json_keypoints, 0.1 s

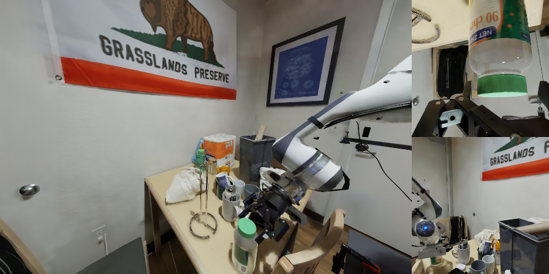R 423 264 154, 26 76 -59, -94 34 1, 83. Camera 259 574 533, 77 -60 -21, -62 -79 1
{"arm": {"points": [391.7, 173.0, 224.7, 471.7, 246.9, 152.8, 375.1, 281.6, 154.3]}}

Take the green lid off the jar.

{"arm": {"points": [401.1, 182.4, 217.8, 480.8, 254.6, 144.1, 384.7, 289.1, 144.6]}}
